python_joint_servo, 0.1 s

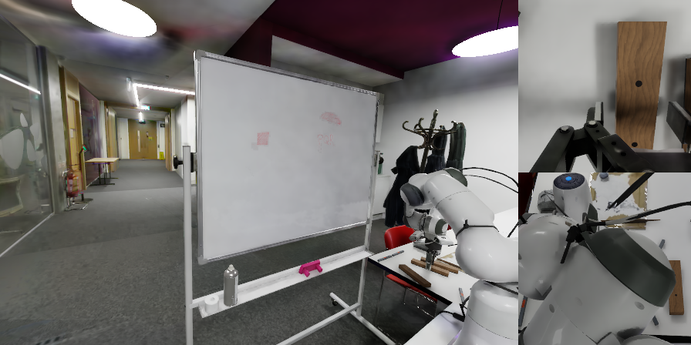R joints -23 54 -39 -100 47 136 83, 549 346 17, -1 0 -100, 98 19 0, 66. Camera -859 -121 665, 49 86 -13, 87 -49 4
arm.servo_j([-0.398, 0.934, -0.675, -1.740, 0.821, 2.366, 1.450])
arm.gripper.move(0.066)

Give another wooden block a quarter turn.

arm.gripper.move(0.062)
